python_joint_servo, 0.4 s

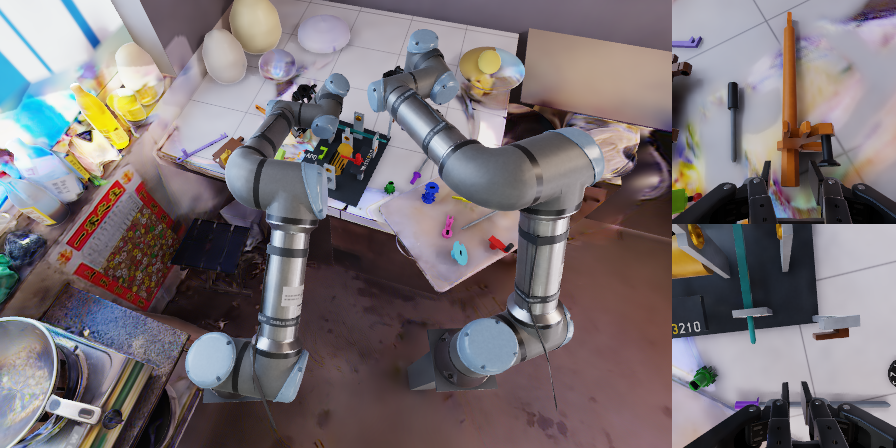R joints -73 -123 -74 -73 90 -40, 715 -231 153, 1 -1 -100, 84 -55 1, 15. L joints -102 -147 -56 -61 121 -53, 822 137 27, 19 48 -86, 70 -68 -23, 41. Camera -122 18 1068, 47 0 -89, -4 -100 -2
right.servo_j([-1.271, -2.142, -1.288, -1.278, 1.565, -0.701])
right.gripper.move(0.015)
left.servo_j([-1.781, -2.574, -0.977, -1.070, 2.104, -0.933])
left.gripper.move(0.041)

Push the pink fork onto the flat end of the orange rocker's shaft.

right.gripper.move(0.016)
left.servo_j([-1.779, -2.580, -0.980, -1.060, 2.103, -0.930])
left.gripper.move(0.000)
